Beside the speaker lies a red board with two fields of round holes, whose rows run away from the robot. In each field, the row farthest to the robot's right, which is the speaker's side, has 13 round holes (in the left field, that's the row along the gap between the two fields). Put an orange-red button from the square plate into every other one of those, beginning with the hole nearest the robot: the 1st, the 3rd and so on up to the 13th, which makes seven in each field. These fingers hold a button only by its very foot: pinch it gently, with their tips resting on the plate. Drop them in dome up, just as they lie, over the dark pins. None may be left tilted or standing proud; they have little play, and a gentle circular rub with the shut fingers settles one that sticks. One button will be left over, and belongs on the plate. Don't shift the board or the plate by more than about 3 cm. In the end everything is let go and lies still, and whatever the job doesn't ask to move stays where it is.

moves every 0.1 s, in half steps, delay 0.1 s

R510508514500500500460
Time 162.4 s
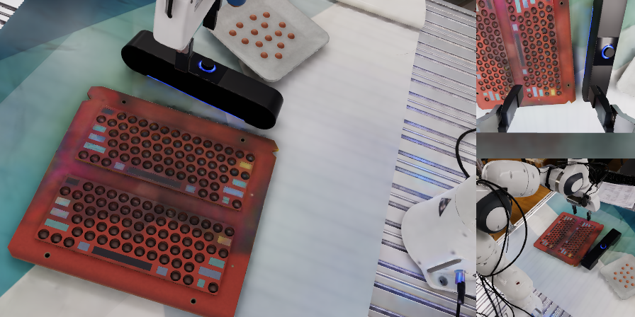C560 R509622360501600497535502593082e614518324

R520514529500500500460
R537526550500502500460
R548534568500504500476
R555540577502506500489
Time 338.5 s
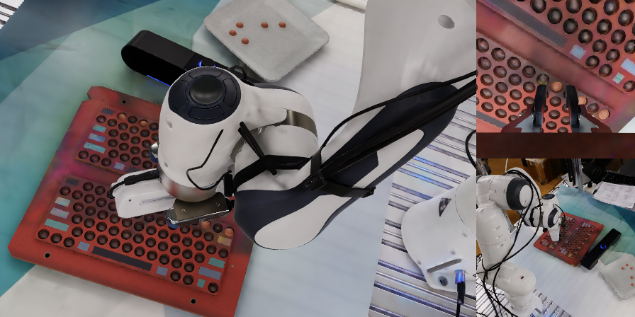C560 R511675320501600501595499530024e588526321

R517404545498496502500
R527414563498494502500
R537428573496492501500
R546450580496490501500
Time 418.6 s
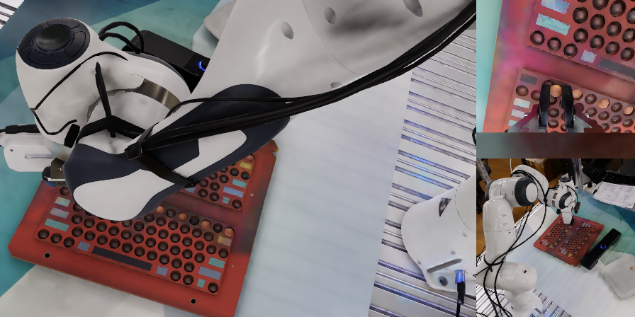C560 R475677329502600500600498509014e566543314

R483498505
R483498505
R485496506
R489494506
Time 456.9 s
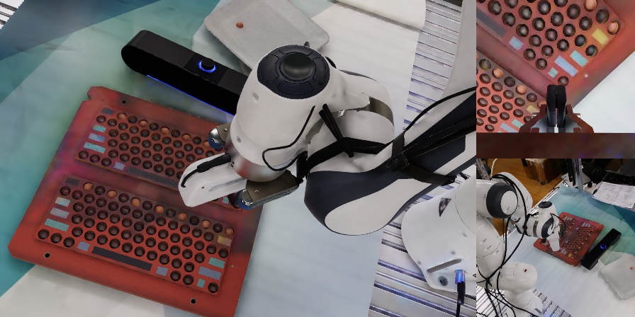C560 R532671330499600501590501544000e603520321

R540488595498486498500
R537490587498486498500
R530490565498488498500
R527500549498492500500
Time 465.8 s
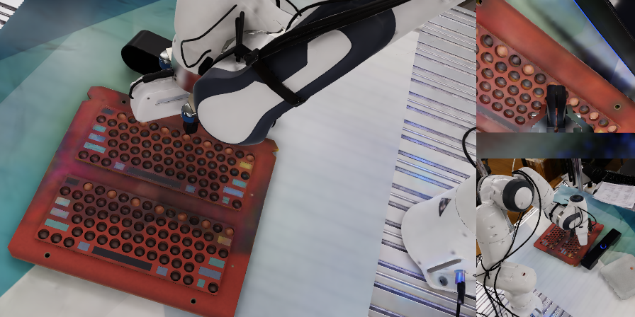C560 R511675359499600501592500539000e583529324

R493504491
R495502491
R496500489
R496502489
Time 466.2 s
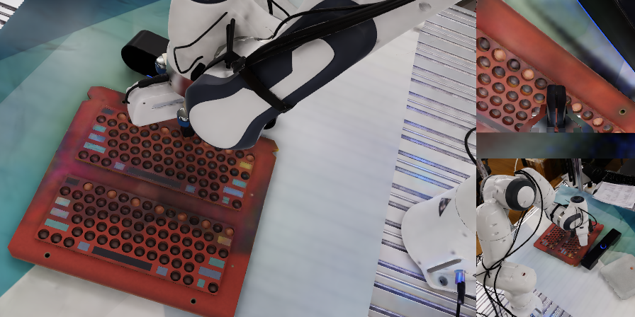C560 R510677359500600501592499539000e581531324

R496502489
R496502489
R495502491
R497502491
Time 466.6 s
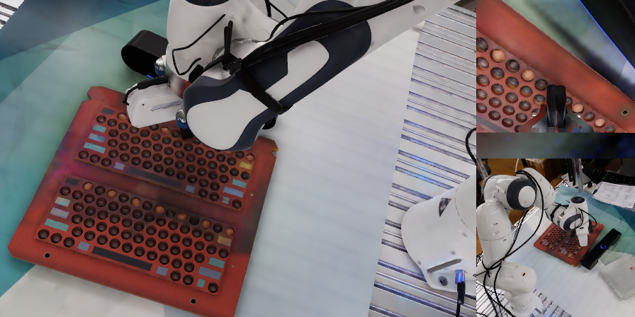C560 R510678359501600501592499538000e580531324

R497502491
R497502491
R497502491
R497502491
R497502491
R499502492
R499502492
R501502492
R501502492
R499476494
R497448495500506500500
R474440500500508500500
R459434506498510500500
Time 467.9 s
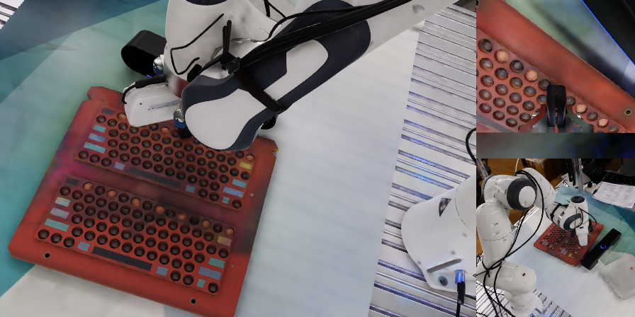C560 R508676359499600501593501536000e580531324

R465442507498508498500
R472470508501506496500
R485494508501504494500
R491510507501504494500
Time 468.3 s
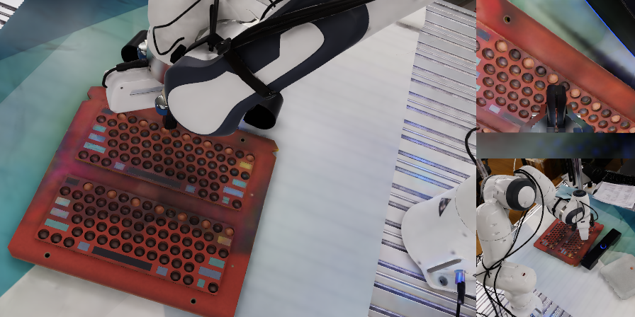C560 R502672359498600500594502534000e580531324

R491516507501504494500
R491514505499504496500
R492506501
R494500499
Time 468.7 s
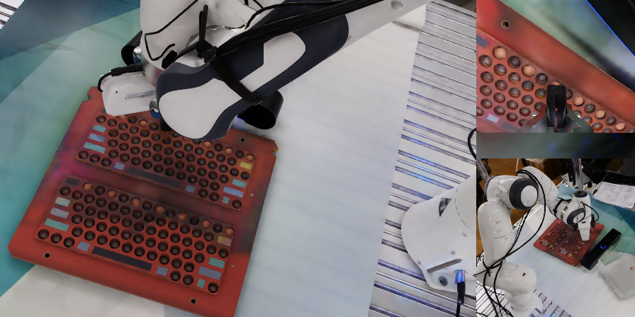C560 R501676360500600500594500533000e577533324

R496496499
R498496500
R498498500
R498498502
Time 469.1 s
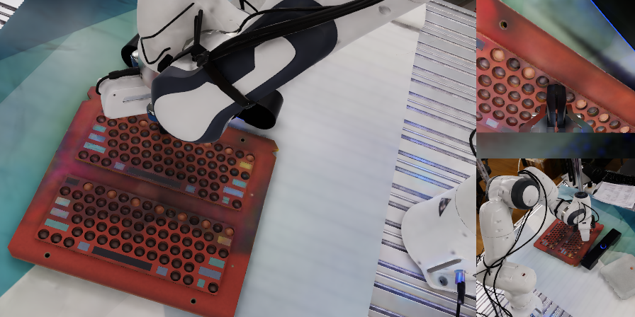C560 R500678360500600500595500532000e575535324

R498500502
R498502502
hold
hold
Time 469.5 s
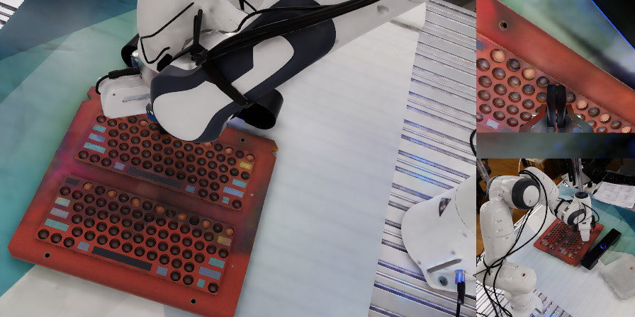C560 R500678360500600500595500532000e575535324

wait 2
R498476502500502498500
R496448501500504498500
R472440508500508498500
R460436512500510498500
R464442511500508498500
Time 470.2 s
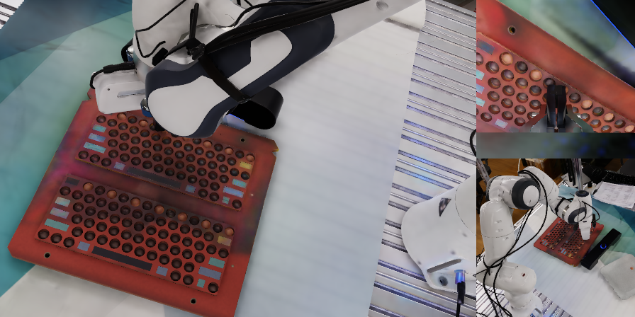C560 R496675361499600499596502529000e575535324

R474470510503506496500
R485494508503504494500
R491512509503504492500
R491516509501504492500
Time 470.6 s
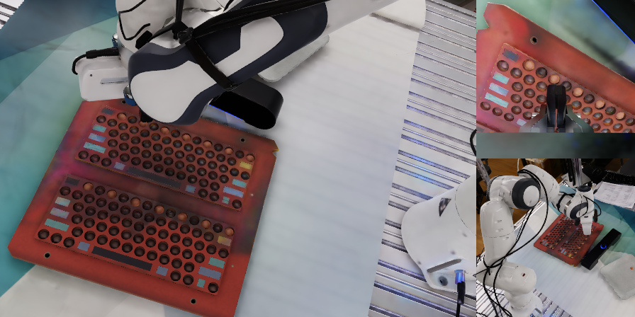C560 R492673362498600500596502527000e574536324

R491512507501504494500
R493504503
R496498501
R498494500
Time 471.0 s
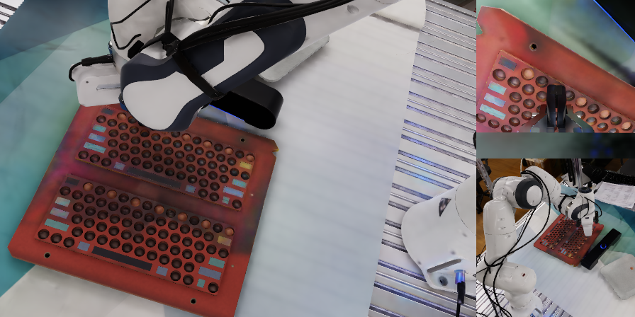C560 R491677363500600501596500527000e571538324

R498494500
R498494500
R498496500
R500500500
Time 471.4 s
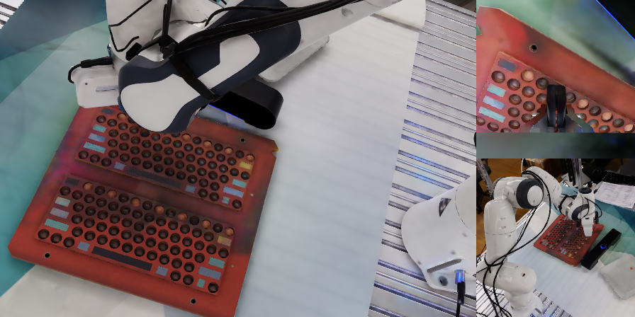C560 R490678363500600500596500526000e570539324

R500502500
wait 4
R498476500500504498500
R496448499500506498500
R473440506500510498500
R458436510500512498500
R464442511501510496500
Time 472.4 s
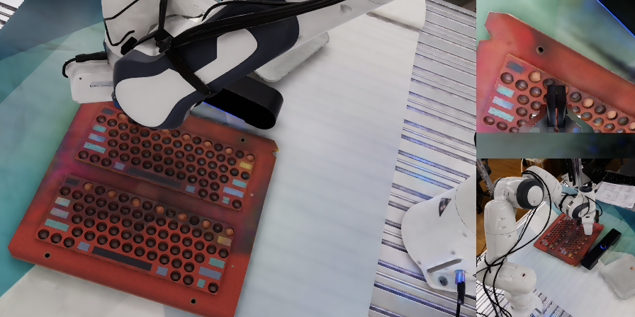C560 R486675363498600500597502523000e570539324

R474470512501508496500
R484496512501506494500
R488512512501506494500
R490518511501506494500
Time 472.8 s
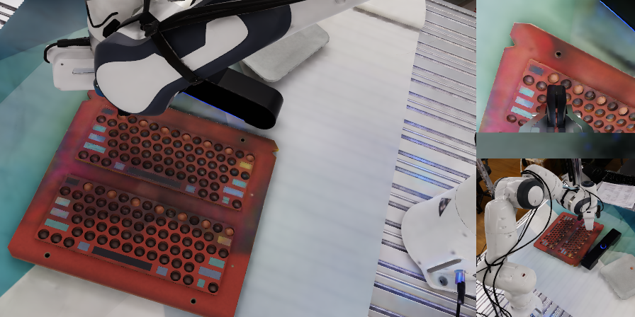C560 R482673364498600500598502521000e569541324

R489512508501506494500
R491502505501504496500
R493494503
R496492501
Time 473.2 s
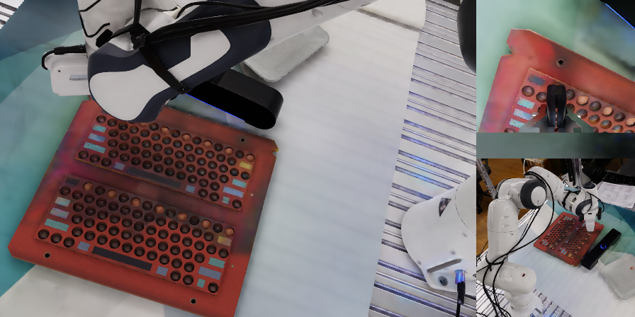C560 R481677365499600501598500520000e566544324

R498492500
R500494500
R500496500
R500500500
R500502500
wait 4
R502474498
R502444498
R504416499
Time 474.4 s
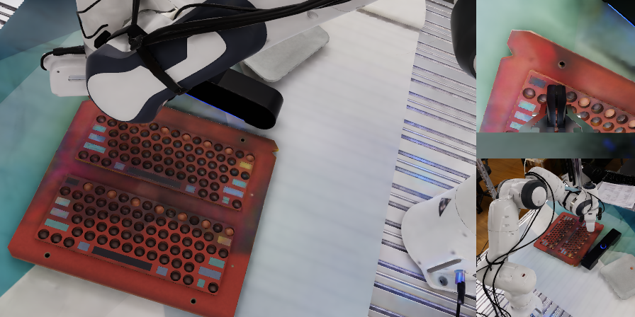C560 R480678365499600501598501520000e566543325

R510388498
R519370497
R529362496
R535362493
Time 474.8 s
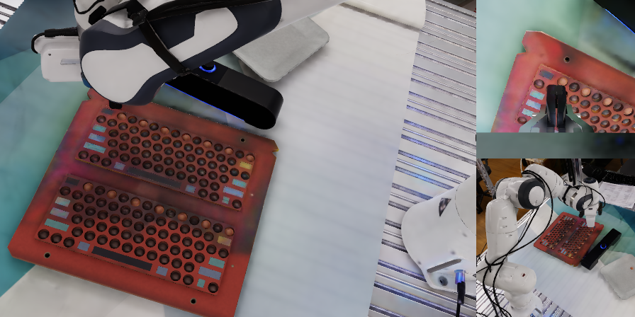C560 R479665365498600500598502520000e570539324

R542368492501502494500
R548374491501502494500
R554378492501502494500
R558380491503502494500
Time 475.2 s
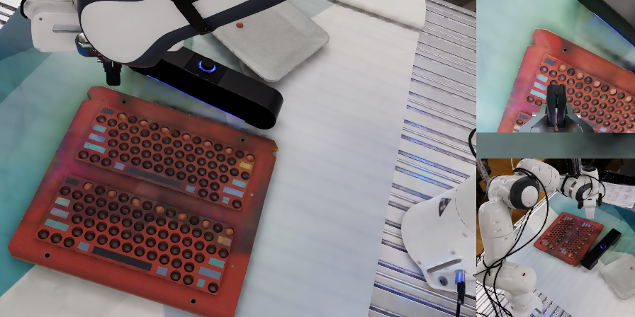C560 R479649365498600499598502520000e578532324

R560380489503502494500
R563380487503504494500
R563382487501504494500
R564382490501504494500
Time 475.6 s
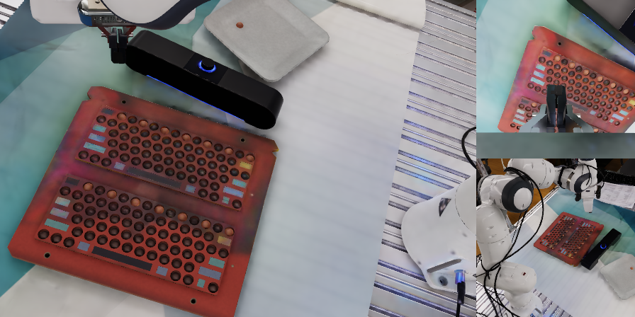C560 R482634364498600499598502520000e587527324

R566384490
R560412493
R551438496
R543466499
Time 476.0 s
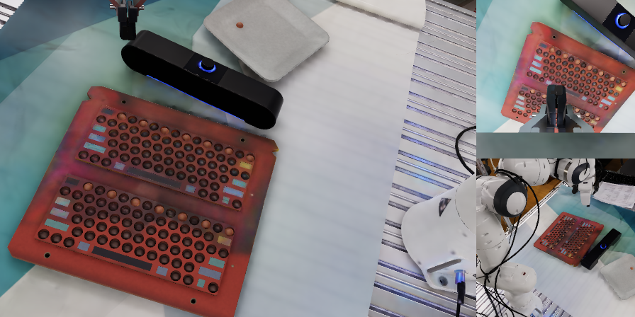C560 R486621362498600498598502519000e594523325

R538482500503502494500
R536488500503502494500
R536486502505502495500
R534484501505502495500
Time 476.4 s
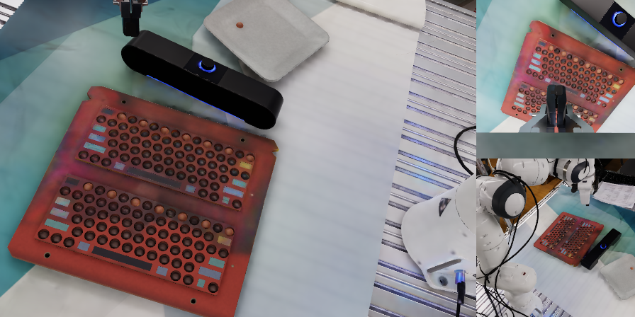C560 R487621362498600498598502520000e596522325

R532484501505502497500
R529484498
R523486497
R514492498
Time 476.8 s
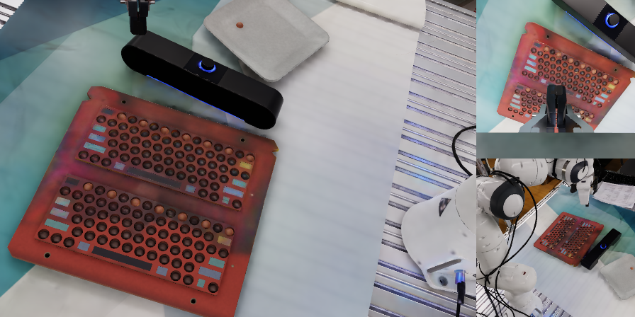C560 R490619362500600500598500519000e598522325

R506498499
hold
R496504501
R494504501
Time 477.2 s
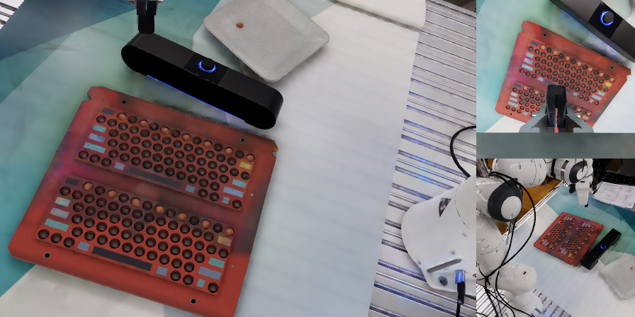C560 R492619362500600500598500519000e600521325

R493502503
R493502503
R493502503
R493502503
R493502503
R493502503
R493502503
R493500503
R493498503
R493498503
